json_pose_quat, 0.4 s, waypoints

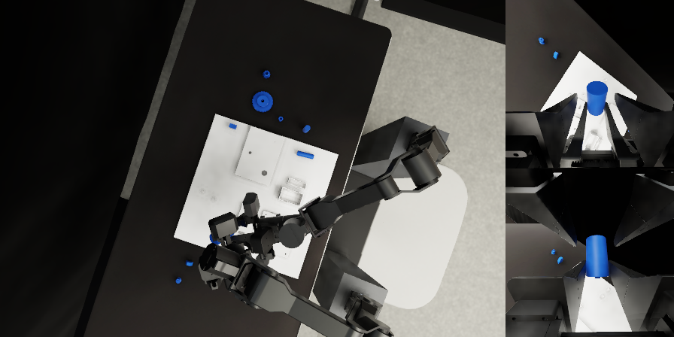R 425 177 161, 85 48 -23, 53 -76 37, 29. L 437 200 192, 47 -8 -88, 53 -77 36, 57. Camera 414 40 1196, 2 -4 -100, -93 -38 0
{"right": {"position": [0.425, 0.177, 0.161], "rotation": [0.039, -0.705, -0.342, -0.619], "gripper": 0.029}, "left": {"position": [0.437, 0.200, 0.192], "rotation": [0.120, 0.914, 0.320, 0.217], "gripper": 0.057}}

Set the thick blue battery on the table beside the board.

{"right": {"rotation": [0.039, -0.705, -0.343, -0.620], "gripper": 0.022}, "left": {"position": [0.443, 0.199, 0.180], "rotation": [0.121, 0.914, 0.322, 0.215]}}
